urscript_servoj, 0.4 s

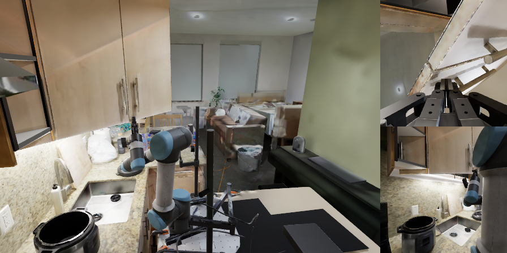R joints -228 -97 130 -267 -112 243, 254 -215 746, 10 -65 75, -11 74 66, 1. Camera 91 998 1042, -14 -95 -28, -99 15 0
servoj([-3.9721, -1.6971, 2.2729, -4.6551, -1.9467, 4.2397])
rq_move(251)

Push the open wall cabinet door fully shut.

servoj([-4.0050, -1.5573, 2.1130, -4.4202, -1.7856, 4.5247])
rq_move(255)
